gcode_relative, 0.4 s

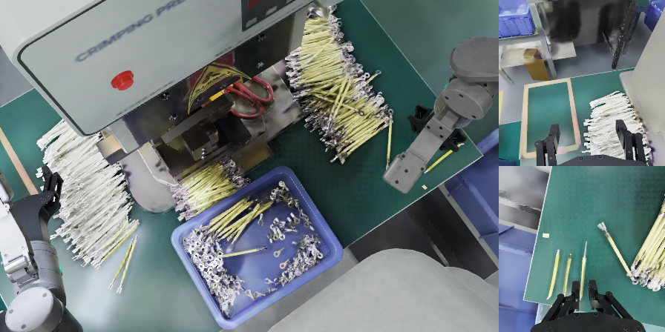R 214 -336 27, -1 1 -100, 94 33 -1, 12. L 473 218 146, 82 -14 -55, -16 -99 2, 72. Camera 138 61 1070, 19 -13 -97, -57 -82 0

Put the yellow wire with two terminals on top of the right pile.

T1 G91 G1 X14.5 Y22.0 Z4.8 A0.8 B0.0 C13.4 S11.1
